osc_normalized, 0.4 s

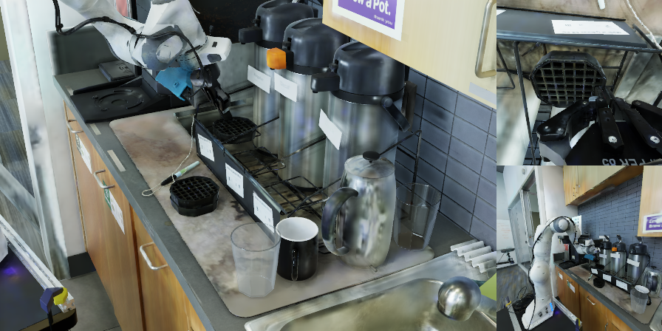R 632 -97 278, 41 -8 -91, 18 98 0, 8. Camera -307 -1317 973, 56 67 -48, 77 -64 -1

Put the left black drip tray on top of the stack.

[0.000, 0.006, 0.144, 0.008, -0.005, 0.000, 1.00]
